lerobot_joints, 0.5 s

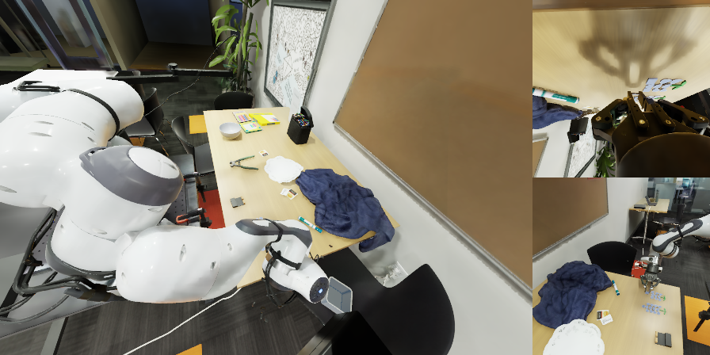R joints -80 85 44 -82 -21 118 -126, 468 -266 29, 5 71 -70, -100 9 2, 21. Camera 250 -507 754, 33 61 -73, 92 -37 10
{"j1.pos": -80.1, "j2.pos": 85.4, "j3.pos": 43.6, "j4.pos": -82.1, "j5.pos": -21.1, "j6.pos": 118.4, "j7.pos": -125.8, "grip.pos": 24}

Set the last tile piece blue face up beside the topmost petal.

{"j1.pos": -79.6, "j2.pos": 84.5, "j3.pos": 42.9, "j4.pos": -81.4, "j5.pos": -19.6, "j6.pos": 118.0, "j7.pos": -127.7, "grip.pos": 0}
